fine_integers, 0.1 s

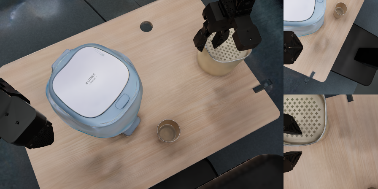R 422 -334 129, 0 0 -100, 22 97 0, 39. L 318 163 324, -21 -11 -97, -45 89 0, 0. Camera 157 30 835, 29 -15 -95, -45 -89 0
42237,-33358,12907,-3524,-31207,-22,3939,31786,16263,32442,6678,-28287,866,0

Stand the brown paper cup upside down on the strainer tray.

42267,-33267,13541,-3508,-31219,-42,3967,31779,16259,32440,6683,-28279,863,0
